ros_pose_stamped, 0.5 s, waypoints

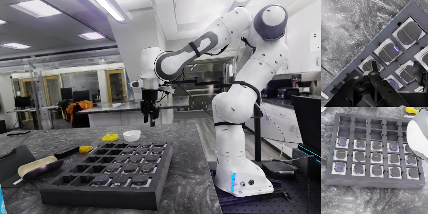R 351 -91 168, 12 -11 -99, -62 77 -16, 56. Camera 197 733 349, 11 -99 -13, -99 -10 -8
pose: {position: {x: 0.3510, y: -0.0909, z: 0.1678}, orientation: {x: -0.335, y: 0.939, z: -0.072, w: 0.038}}
gripper: {position: 0.0557}

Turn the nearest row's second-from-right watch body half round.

pose: {position: {x: 0.3215, y: -0.0206, z: 0.1505}, orientation: {x: -0.627, y: 0.779, z: -0.010, w: 0.009}}
gripper: {position: 0.0563}
